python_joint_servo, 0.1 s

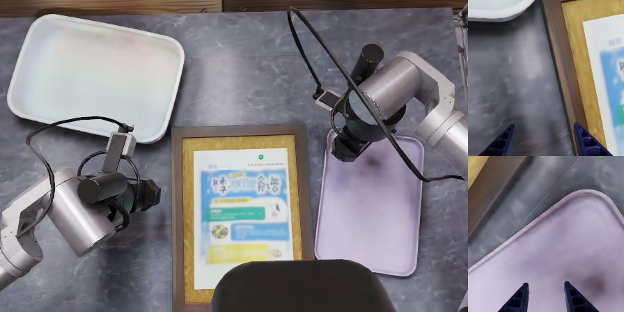R joints -63 -49 58 -77 -79 84 -94, 386 -220 75, -10 9 -99, 67 -73 -14, 31. L joints -19 64 -27 -131 52 75 44, 324 200 119, 33 -22 -92, -20 -97 16, 49. Camera 132 30 1123, 24 -1 -97, -4 -100 0
right.servo_j([-1.099, -0.863, 1.016, -1.350, -1.375, 1.471, -1.642])
right.gripper.move(0.031)
left.servo_j([-0.335, 1.114, -0.472, -2.289, 0.901, 1.312, 0.769])
left.gripper.move(0.049)

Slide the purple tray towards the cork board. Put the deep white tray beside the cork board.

right.servo_j([-1.008, -0.986, 0.971, -1.393, -1.448, 1.475, -1.509])
right.gripper.move(0.030)
left.servo_j([-0.342, 1.102, -0.393, -2.202, 0.924, 1.361, 0.590])
left.gripper.move(0.050)
